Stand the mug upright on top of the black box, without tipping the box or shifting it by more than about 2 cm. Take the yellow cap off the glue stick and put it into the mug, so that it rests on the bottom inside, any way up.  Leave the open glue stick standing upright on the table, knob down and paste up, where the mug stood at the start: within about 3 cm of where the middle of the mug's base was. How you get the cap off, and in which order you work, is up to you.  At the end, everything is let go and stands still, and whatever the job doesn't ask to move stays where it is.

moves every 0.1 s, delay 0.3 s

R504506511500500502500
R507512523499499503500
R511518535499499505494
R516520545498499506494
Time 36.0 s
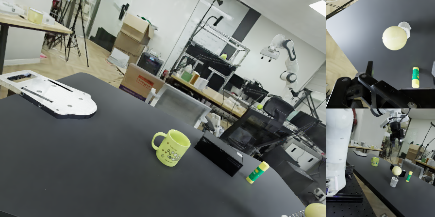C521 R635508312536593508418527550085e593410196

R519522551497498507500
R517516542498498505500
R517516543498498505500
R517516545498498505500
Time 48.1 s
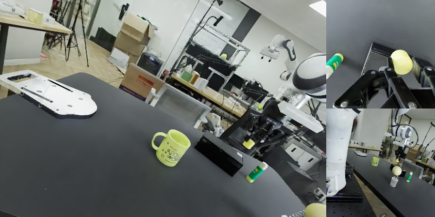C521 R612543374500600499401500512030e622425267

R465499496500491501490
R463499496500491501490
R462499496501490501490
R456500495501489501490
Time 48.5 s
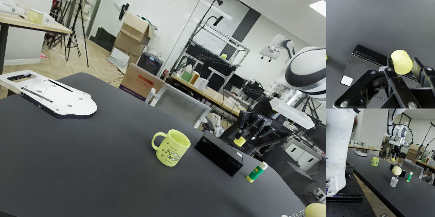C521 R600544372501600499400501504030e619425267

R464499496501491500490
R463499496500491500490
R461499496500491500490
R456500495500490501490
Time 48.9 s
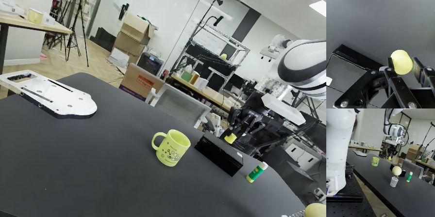C521 R589545370500600499400500495030e616424267

R464500497500492501490
R462501497500492501490
R460502497500491501490
R454503497500490501490
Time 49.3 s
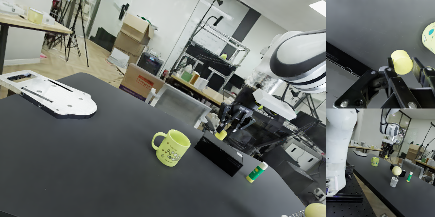C521 R577545368501600500401501487030e613424267

R462503499500492501490
R462504500500493501490
R465504502500494501490
R465504503499494501490
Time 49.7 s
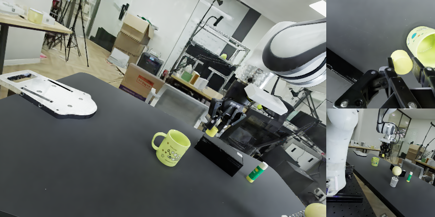C521 R567545365501600500402501478030e609424267

R466504504499495502490
R470503506499496502490
R475502508499497502490
R479502509499497501490
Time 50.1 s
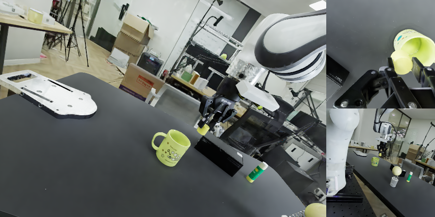C521 R557546362502600500404502471030e607425268

R481502509
R481502508499498501490
R482501507
R482501507499498501490
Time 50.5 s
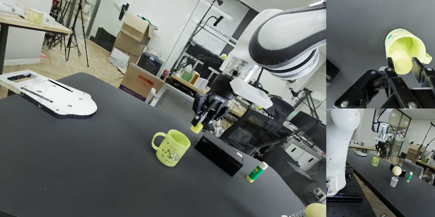C521 R553546362501600501405502468030e605426269

R484501508
R486501508
R489501509
R491500509
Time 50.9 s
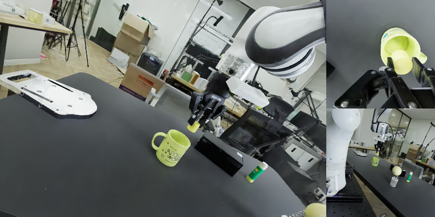C521 R551546362501600501406502466030e605426269

R491500509
R491500509
R493500507
R495500505
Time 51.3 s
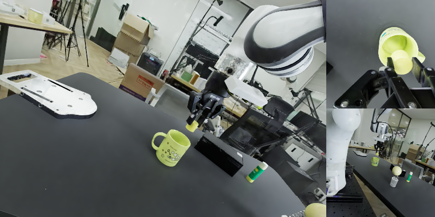C521 R549546362501600501406501466030e604427270

R498499503
R499499501
R500498500
R501499499
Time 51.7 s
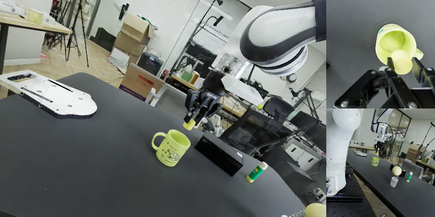C521 R548547364500600500406500466030e604428272

R501499498
R501499498
R501499498
R501499498
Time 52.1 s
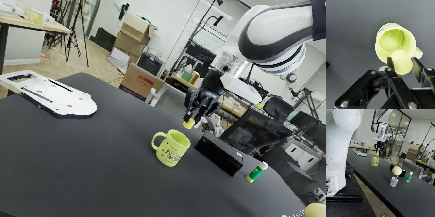C521 R547547364500600500406500466030e604429272

R502499498
R502499498
R502499498
R502499498
R502499498
R502499498
R502499498
R502500498
R502500499
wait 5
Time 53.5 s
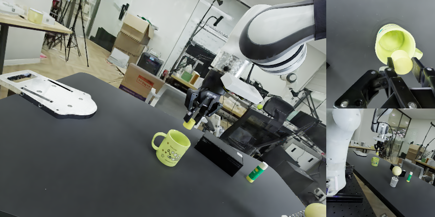C521 R548546364501600500406501466030e604429272

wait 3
R499513500
R499526500
R499540500
R496547502
R494542503
R493537505
R493531506
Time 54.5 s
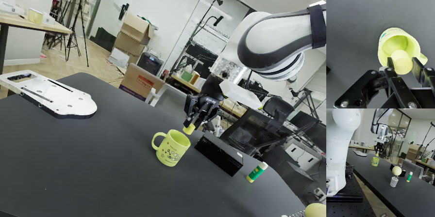C521 R550553362502600499406501466030e604430274

R493522507
R492520507
R492519507
R492519507
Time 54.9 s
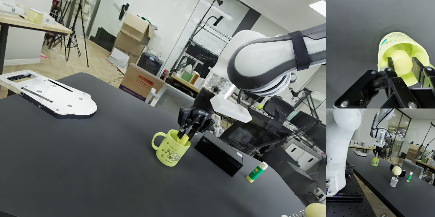C521 R550563361502600498406501466030e604434277

R492516507
R493515507
R493514508
R493515508
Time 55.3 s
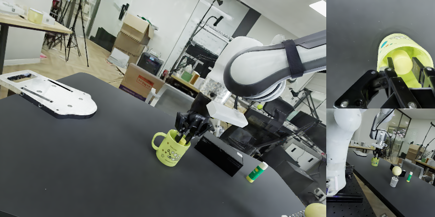C521 R550566361502600498406501466030e604436279

R493516508
R492516508
R492513508
R492510509
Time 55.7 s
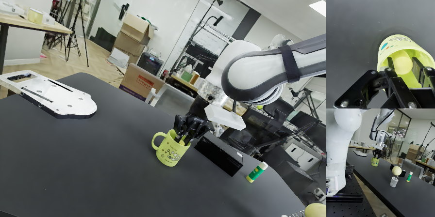C521 R550568361502600499406501466030e603437279

R492508509501500502514
R492507509502500502505
R492507509502500502506
R493507509
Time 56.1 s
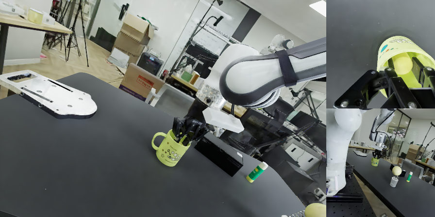C521 R550570361502600498406501466030e603438280

R494507507
R496505506
R497503504
R498500503
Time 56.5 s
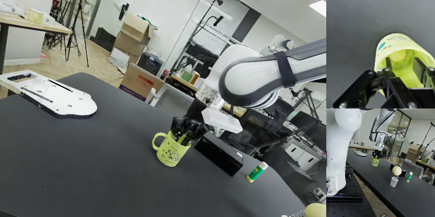C521 R549571362500600500406500466036e603438281

hold
hold
R501499499
R502499498
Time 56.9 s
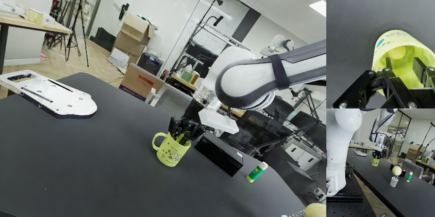C521 R548572363500600500406500466035e603440282

R502499498
R502499498
R501499498
R501499498
R501499498
R501499498
R501499498
R501499498
R501499498
R501499498
R501499498
R501499498
R501499498
R501499498
R501499498
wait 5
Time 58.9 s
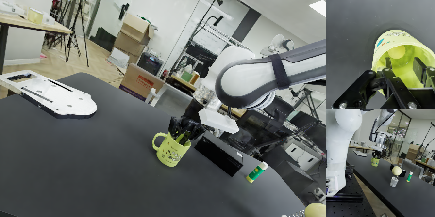C521 R548572363500600500406500466036e603439281

hold
R501489501
R501477501
R501461500
R501449499
R512455501
R524467503
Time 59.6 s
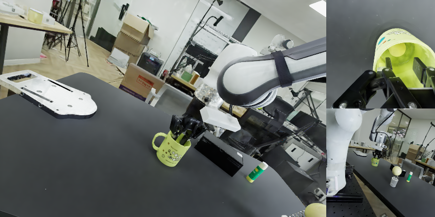C521 R549567364501600501406501466036e603437279

R528491503497499502500
R525510503497498503500
R513515500496498503500
R502521500497498503500
